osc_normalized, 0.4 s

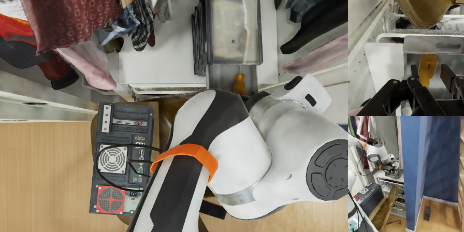R 504 141 148, 32 6 -95, -39 92 -7, 40. Camera 372 317 731, 5 -7 -100, 37 -93 8

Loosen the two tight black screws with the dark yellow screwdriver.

[0.005, -0.001, 0.004, 0.000, 0.000, 0.000, 0.11]
